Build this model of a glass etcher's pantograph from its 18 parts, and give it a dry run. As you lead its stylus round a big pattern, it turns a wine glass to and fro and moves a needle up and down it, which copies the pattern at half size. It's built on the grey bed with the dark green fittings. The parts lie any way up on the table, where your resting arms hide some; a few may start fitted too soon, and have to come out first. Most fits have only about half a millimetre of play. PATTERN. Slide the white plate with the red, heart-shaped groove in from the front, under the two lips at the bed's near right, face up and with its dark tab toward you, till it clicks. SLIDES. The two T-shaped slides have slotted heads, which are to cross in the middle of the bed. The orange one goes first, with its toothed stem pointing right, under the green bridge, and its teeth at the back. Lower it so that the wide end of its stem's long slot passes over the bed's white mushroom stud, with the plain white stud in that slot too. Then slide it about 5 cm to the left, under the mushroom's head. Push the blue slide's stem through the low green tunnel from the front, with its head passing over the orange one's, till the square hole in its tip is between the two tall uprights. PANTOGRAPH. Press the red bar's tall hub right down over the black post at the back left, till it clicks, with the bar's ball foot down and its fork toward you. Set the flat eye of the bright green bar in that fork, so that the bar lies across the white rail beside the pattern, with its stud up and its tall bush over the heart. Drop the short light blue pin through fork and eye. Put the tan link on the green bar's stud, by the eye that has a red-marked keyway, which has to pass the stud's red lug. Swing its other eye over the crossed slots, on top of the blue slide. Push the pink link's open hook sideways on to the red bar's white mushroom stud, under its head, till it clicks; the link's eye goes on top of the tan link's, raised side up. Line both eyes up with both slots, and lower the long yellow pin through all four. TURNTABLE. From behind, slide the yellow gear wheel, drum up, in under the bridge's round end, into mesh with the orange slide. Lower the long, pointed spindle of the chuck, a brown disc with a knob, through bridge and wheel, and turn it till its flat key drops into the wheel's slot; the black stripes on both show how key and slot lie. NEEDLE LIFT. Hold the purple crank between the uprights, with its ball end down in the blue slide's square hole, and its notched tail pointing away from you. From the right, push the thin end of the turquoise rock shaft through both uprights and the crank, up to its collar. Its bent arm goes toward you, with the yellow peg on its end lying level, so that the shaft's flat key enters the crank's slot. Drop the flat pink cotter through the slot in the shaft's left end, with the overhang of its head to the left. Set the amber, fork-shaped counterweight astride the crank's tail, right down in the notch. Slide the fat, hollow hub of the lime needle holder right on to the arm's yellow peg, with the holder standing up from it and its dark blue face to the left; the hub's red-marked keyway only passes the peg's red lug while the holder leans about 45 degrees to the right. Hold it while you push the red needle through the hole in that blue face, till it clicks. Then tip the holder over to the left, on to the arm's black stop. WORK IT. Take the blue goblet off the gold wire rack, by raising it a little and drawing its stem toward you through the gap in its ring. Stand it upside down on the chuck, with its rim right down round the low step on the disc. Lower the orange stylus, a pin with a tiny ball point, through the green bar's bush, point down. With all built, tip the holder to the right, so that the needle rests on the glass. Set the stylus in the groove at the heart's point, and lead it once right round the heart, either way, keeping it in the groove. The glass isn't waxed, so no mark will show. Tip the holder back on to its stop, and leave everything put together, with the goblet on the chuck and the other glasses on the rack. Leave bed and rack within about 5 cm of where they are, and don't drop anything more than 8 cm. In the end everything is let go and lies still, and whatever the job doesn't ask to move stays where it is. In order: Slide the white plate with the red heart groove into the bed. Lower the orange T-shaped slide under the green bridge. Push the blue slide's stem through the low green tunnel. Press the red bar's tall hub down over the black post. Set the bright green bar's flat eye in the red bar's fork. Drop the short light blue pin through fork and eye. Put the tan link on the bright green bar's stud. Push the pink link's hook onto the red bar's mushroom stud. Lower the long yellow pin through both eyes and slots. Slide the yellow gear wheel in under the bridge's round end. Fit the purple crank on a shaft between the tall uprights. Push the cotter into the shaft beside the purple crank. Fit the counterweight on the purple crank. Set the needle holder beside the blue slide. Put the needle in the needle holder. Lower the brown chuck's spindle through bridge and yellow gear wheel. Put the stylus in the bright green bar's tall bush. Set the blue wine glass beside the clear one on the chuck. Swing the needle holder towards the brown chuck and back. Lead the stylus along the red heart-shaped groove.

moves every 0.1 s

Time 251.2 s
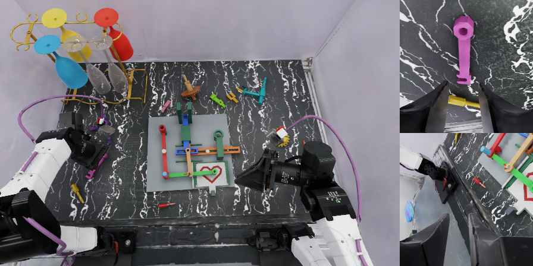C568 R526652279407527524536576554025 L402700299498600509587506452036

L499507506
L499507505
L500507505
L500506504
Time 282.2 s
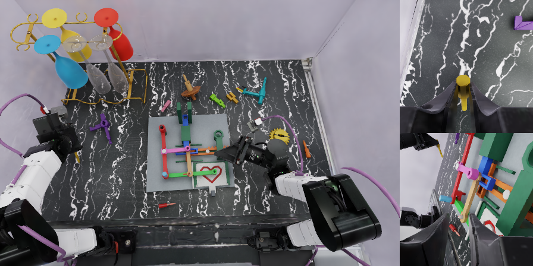C568 R515682307412517544533589533024 L382694318463579549591519538014

R498490507505502501500 L507471538520503512490
R498491507505502501500 L512469538521503512490
R498491507505502501500 L514467538522503511490
R498492506505501501500 L514469534521503510490
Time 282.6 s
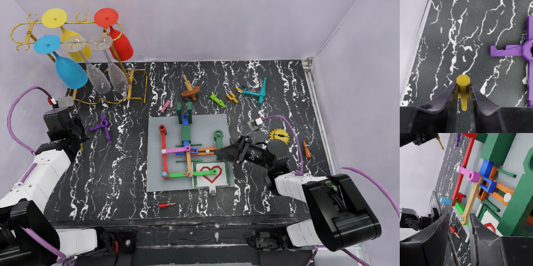C568 R515681308412515545533588534024 L387688327459568561591523535014

R498493505504501501500 L519466534522503509490
R499495504 L521464533523502509490
R499498502 L520466529522502508490
L524465528523502507490
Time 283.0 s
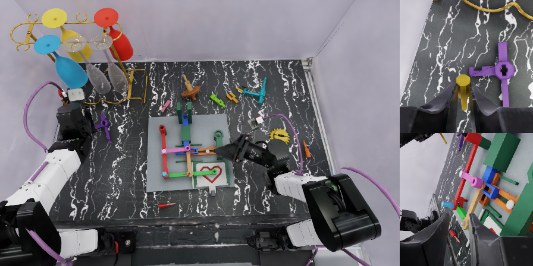C568 R515679309412513546532587537024 L394683336459556572591525533014

L525464526523502506490
L523465523522501505490
L528464522522502504490
L527466518522501503490
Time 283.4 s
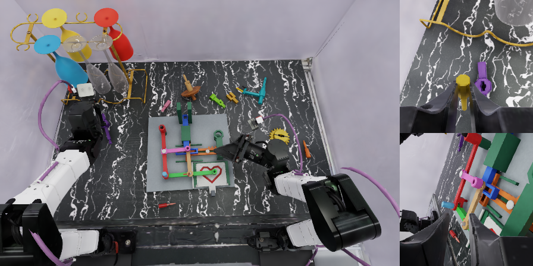C568 R515679309412513546532587537024 L403676342460543581592524532014

L527469516520501502490
L519475511517500501490
L515478509515499500490
L513481506514499500490
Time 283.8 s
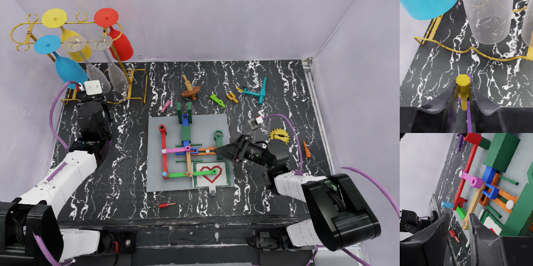C568 R515679309412513546532587537024 L409671345462533586592522532014

L515484505513499500490
L515486504512500499490
L512487504511500499490
L509488504510499499490
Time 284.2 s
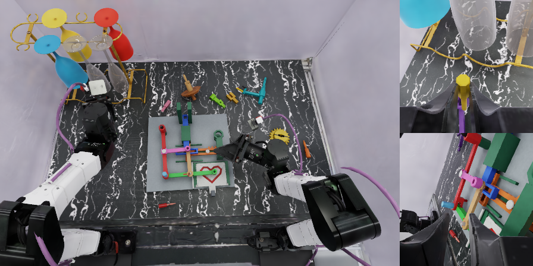C568 R515679309412513546532587537024 L413669346463528588592521532014

L509489503509499499490
L510490503509500499490
L511491503509500499490
L508493503508500499490
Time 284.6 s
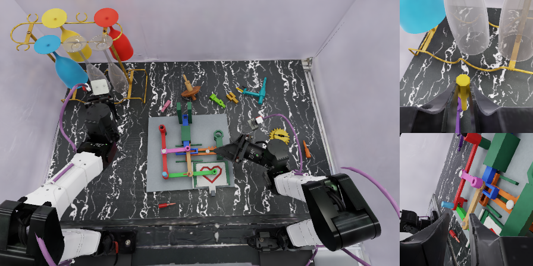C568 R515679309412513546532587537024 L416667347463525590593520532014

L505495502507499499490
L502497501506499499490
L502498501505499499490
L502499501504499499490
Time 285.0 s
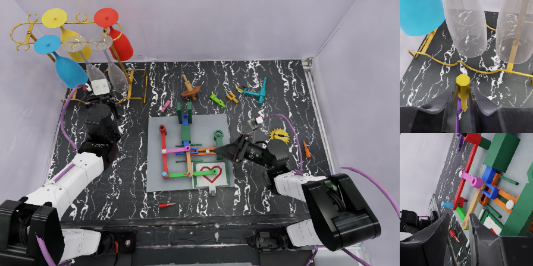C568 R515679309412513546532587537024 L416666347463523590593519533014

L502499501504499499490
L502499501504499499490
L502498501504500499490
L501496501503500499490
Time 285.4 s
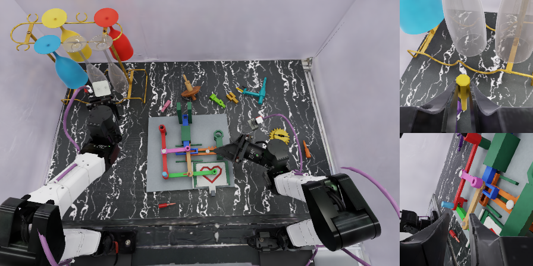C568 R515679309412513546532587537024 L417667347463521590592519534014

L501496501
L500497501
hold
hold
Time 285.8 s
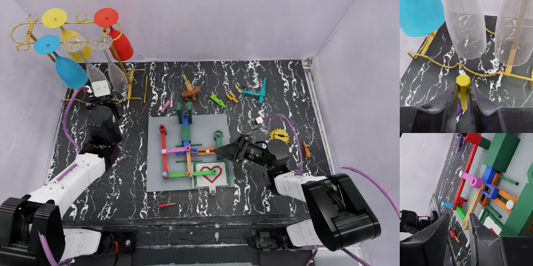C568 R515679309412513546532587537024 L417666347463520591592518534014

L515495500504502499490
L529490501508503498490
L534489501509504498490
L537489499510504497490
